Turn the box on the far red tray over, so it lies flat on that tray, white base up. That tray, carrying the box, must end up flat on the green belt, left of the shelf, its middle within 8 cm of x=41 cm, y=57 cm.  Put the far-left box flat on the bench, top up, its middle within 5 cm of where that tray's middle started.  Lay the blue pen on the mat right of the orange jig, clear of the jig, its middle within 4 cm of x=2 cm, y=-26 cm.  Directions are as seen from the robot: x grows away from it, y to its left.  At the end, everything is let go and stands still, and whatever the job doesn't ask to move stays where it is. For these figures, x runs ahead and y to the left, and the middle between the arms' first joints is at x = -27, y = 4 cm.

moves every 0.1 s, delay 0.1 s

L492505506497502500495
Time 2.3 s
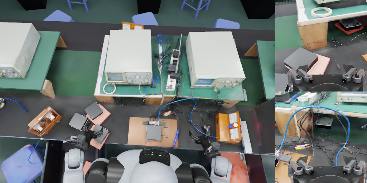C565 R596793308482553583597496524090e582750169 L428793324519561577596503473090e421743178

L484509512494503500495
L475511519493504500487
L472513521492505500490e440490537
L472513519492505501493e442481535
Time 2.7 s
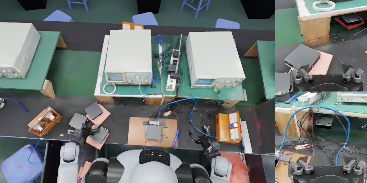C565 R596793308482553583597496524090e582750169 L421797331525568569594499467078e408743188

L473516516490506501488
L472516518490506500489
L474512518492505500492e456472541
L475513517490505500487e456463545
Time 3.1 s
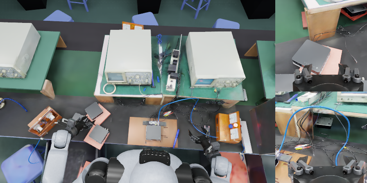C565 R596793308482553583597496524090e582750169 L412802337529576558591496460068e390737203

L473518516488506501488
L475515515490505501492
L474514516491504501488e474463549
L474515517491505500489e475456556
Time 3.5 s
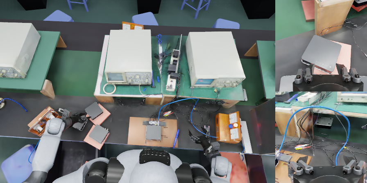C565 R596793308482553583597496524090e582750169 L403808345534583543587489453053e375722225

L473516514491505501493
L481512506494502501500
L485508506496501501490
L488508507495502500490
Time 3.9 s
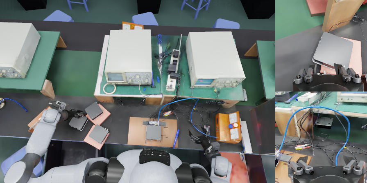C565 R596793308482553583597496524090e582750169 L396812350536587534585485449044e370709243

L486506509496502501493e497473536
L487506506496502501500
L490507502496501500500
L491505503
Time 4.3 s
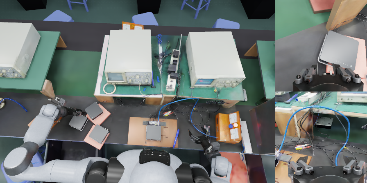C565 R596793308482553583597496524090e582750169 L393814353537589529583482448037e370702253

L492505501498501501500
L494505501
L495504503498501500500
L494504501e503489519
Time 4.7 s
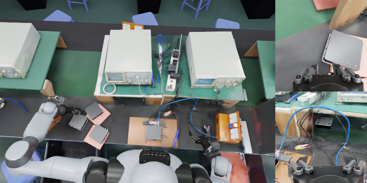C565 R596793308482553583597496524090e582750169 L390815355537589526583482447037e371698259

L495503501
L496502500
hold
hold
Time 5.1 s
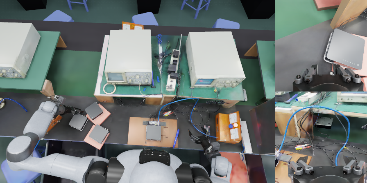C565 R596793308482553583597496524090e582750169 L389816355537590525583481447037e372696265

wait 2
L499510498499501500500
L500520497
L498525495
L498524495
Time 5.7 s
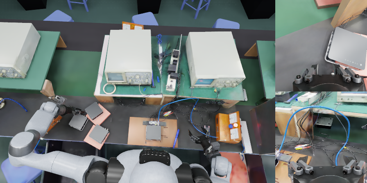C565 R596793308482553583597496524090e582750169 L389822355537589525582481446037e373695268

L496513492
L494503486499500502500
L493498481498497505500
L494497478497495508500
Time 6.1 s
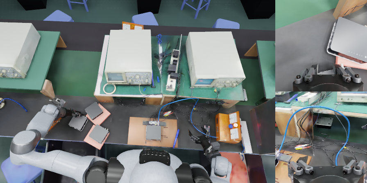C565 R596793308482553583597496524090e582750169 L386825351534591524583483447037e373697267

L496496476497496507500
L499495478498496506500
L498494480500497503500
L498494481501499501500
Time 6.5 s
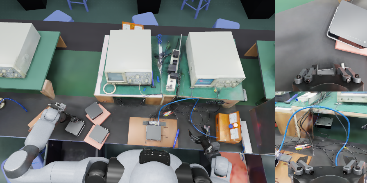C565 R596793308482553583597496524090e582750169 L382824340521596521588491453037e370706248

L494495480e504511470
L494496478e504503475
L499494494
L506492512501500500500
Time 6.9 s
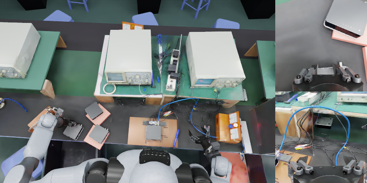C565 R596793308482553583597496524090e582750169 L379823332520596521588491454037e371711236

L508491518505507502500
L507494512507512503500e499495501
L506496508509514504500e500496496
L505497506510515505500
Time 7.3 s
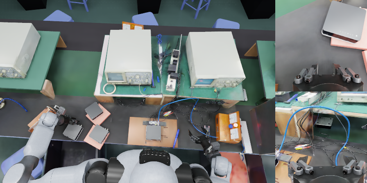C565 R596793308482553583597496524090e582750169 L382820339520594528581501441037e371710236

L505497505510515504505
L505497505510515504505
L504497506510516505505
L504497506510516505500
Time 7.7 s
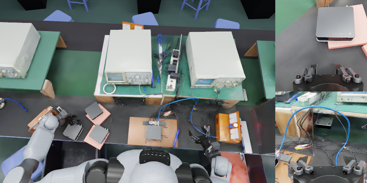C565 R596793308482553583597496524090e582750169 L383819341521590537564516425041e371710233

L504497506510515504500
L504498505510515504500
L502499503510515505505
L501499502510514505500
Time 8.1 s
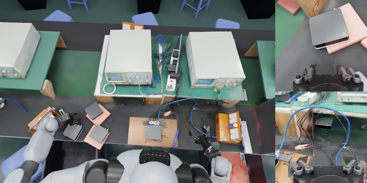C565 R596793308482553583597496524090e582750169 L386817345526585546543532416043e371710231

L501499502510514504505
L502500503510515504500
L500500503510515505500
L501500503509515505500
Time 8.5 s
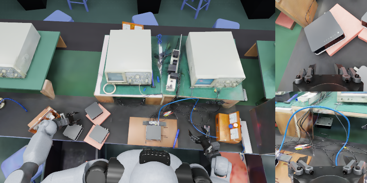C565 R596793308482553583597496524090e582750169 L387816346531580552524546415048e371711231

L501499504509515505500
L501499505510515505500
L501499505510514505506
L501499505510515505506
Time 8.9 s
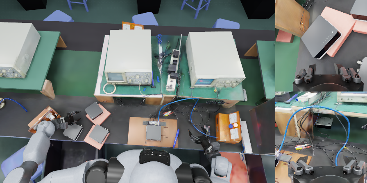C565 R596793308482553583597496524090e582750169 L388815348539573556499561421049e371710233

L502498506510515505506
L501499506510515505500
L502499505510515505500
L500499505509515505500
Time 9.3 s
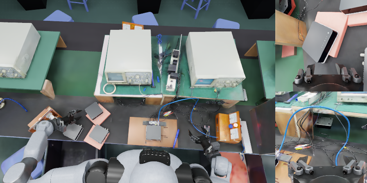C565 R596793308482553583597496524090e582750169 L390814350548567557477572435055e370708239

L501498506509514505500
L500499506509513505500
L500500503506509503500
L499501503505509504506
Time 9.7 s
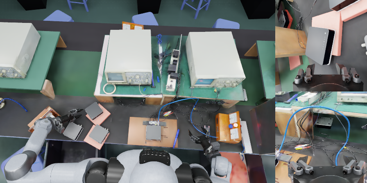C565 R596793308482553583597496524090e582750169 L392813353555562556463578450055e370704249

L501499504507511505506
L500501502505510504500
L498504498501504502500
L497505497e500501500
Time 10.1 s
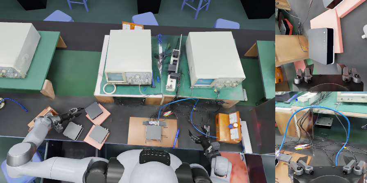C565 R596793308482553583597496524090e582750169 L393812354559560554454580461060e370700257

L499501498
hold
hold
hold
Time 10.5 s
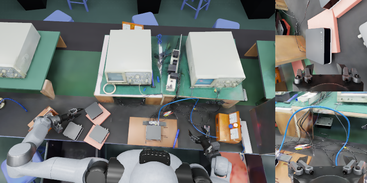C565 R596793308482553583597496524090e582750169 L392813354558561554454579460060e370700258

hold
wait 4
L504506502502500498500
L508511505504500496500
L510520502502501497500
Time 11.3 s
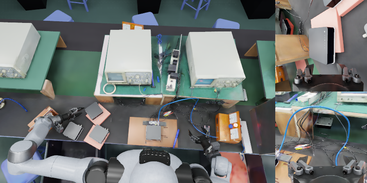C565 R596793308482553583597496524090e582750169 L395813356561555557457583464060e372700264

L510522501502501497500
L510516504502501498500
L509512506500500499500
L509505509
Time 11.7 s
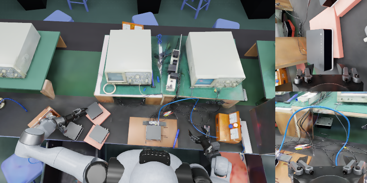C565 R596793308482553583597496524090e582750169 L398819357563552558460585466060e375701277

L511502510
L511501510e505500512
L511501509e505499513
L506500504500501500460
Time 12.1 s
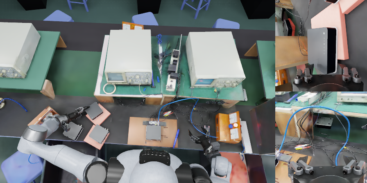C565 R596793308482553583597496524090e582750169 L402820361563552558461585466060e376701280

L502499501500500500460
L501496502501500500460
L501496502501500500460
L500484500500499499460
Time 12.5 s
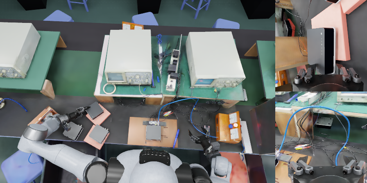C565 R596793308482553583597496524090e582750169 L403820361563552558460585466048e376700279

L498474499500497499460
L499465497501495499460
L502462494501495499462
L513459492502494498466
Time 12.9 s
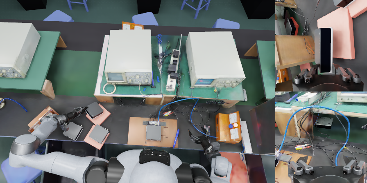C565 R596793308482553583597496524090e582750169 L401812358560555559460584462035e372700262

L522452497505493496467
L524446495506494497469e514516439
L523454488503494499471e513499453
L523464483501495499471
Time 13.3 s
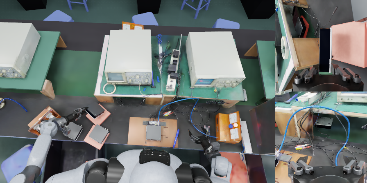C565 R596793308482553583597496524090e582750169 L408795352553553566466585459031e374715223

L522466485502496499471
L513479493493489488490
L506490499484481476490e497482501
L501498501478476470490e494480508
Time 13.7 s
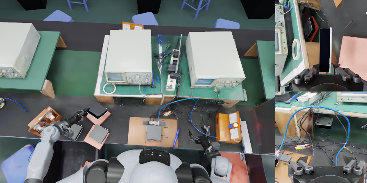C565 R596793308482553583597496524090e582750169 L412786348551552569484584449031e377714213

L502501499474473466490
L502500500473472464490
L502499500474472464490
L501499501474472465490
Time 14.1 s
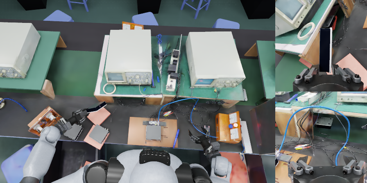C565 R596793308482553583597496524090e582750169 L412787348548554569555542428031e376709215

L502499501474472464490
L502498501474472464490
L501499501474472465490
L500499501474471464490
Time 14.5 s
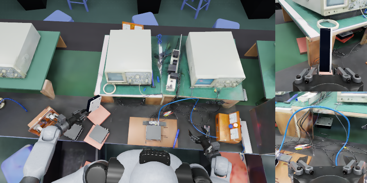C565 R596793308482553583597496524090e582750169 L412788347549557566587475457031e376709214

L501498501474471464490
L494501503474470466490
L488502505474469467468
L500500500500500500469
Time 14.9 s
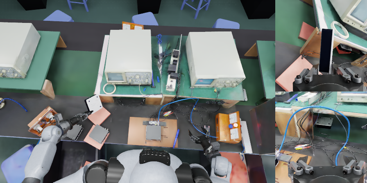C565 R596793308482553583597496524090e582750169 L417787345553557562578439489033e377712213

L500500500500500500468
L504497500495494491490
L500499501498497497490
L498500502
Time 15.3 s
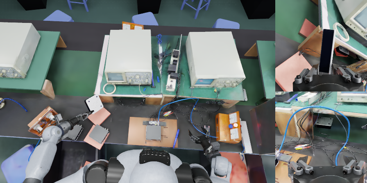C565 R596793308482553583597496524090e582750169 L418787344554556562575434494033e377712213

L497500502
L497501502
L498500496
L498498490
L501497484500499499490e503484489
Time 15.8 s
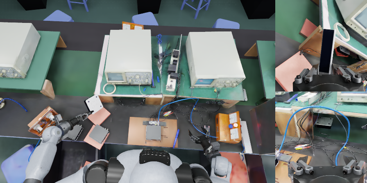C565 R596793308482553583597496524090e582750169 L416788342553557563576435496033e378711211

L505496483499498498490e503478490
L505503487496495495490
L504505494495492492490
L504508498493490490490
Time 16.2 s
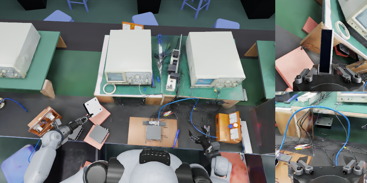C565 R596793308482553583597496524090e582750169 L417788338552557564572431502032e379707208

L505509500493489489490e496488507
L505509501493489489490e494486510
L505512499491489489490
L505510500492489489490
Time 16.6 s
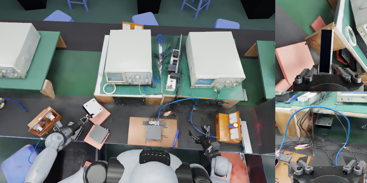C565 R596793308482553583597496524090e582750169 L417791338549556567559422522032e378704209

L506509500493490490490
L505505501496494494490
L505503502497495495490e497495506
L504504502496493493490e497495507
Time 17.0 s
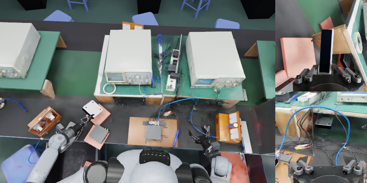C565 R596793308482553583597496524090e582750169 L418795338546557568546419537032e377704210

L505506500496494493490
L504504500497496496490
L504504500497496496490
L504503501497494494490
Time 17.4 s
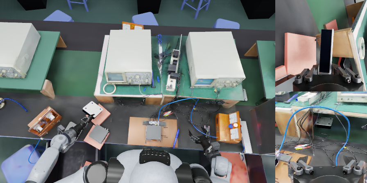C565 R596793308482553583597496524090e582750169 L419797338544558569536418545032e377703212

L504504501496495494490
L505501501498498496490
L504499502
L503499501
